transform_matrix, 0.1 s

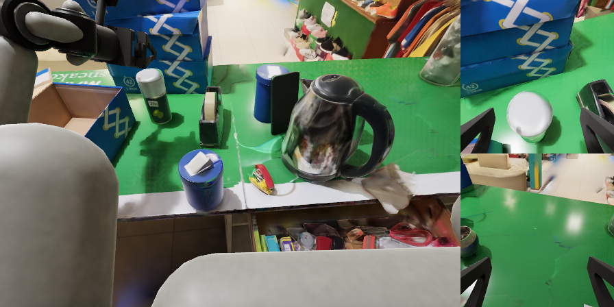R 444 -554 239, 88 38 -30, 39 -92 -2, 89. L 588 261 219, 81 -28 -52, -32 -95 1, 79. Base. Camera 63 63 445, 67 -2 -74, -3 -100 0
right matrix: 0.278 0.394 0.876 0.444 0.103 -0.919 0.381 -0.554 0.955 -0.015 -0.296 0.239; gripper: 0.089
left matrix: 0.490 -0.319 0.811 0.588 -0.160 -0.948 -0.276 0.261 0.857 0.005 -0.515 0.219; gripper: 0.079
base: 0.000 0.000 0.000

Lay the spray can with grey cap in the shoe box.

right matrix: 0.279 0.393 0.876 0.444 0.102 -0.919 0.380 -0.554 0.955 -0.016 -0.296 0.239
left matrix: 0.442 -0.266 0.856 0.580 -0.132 -0.964 -0.231 0.263 0.887 -0.011 -0.462 0.196; gripper: 0.080
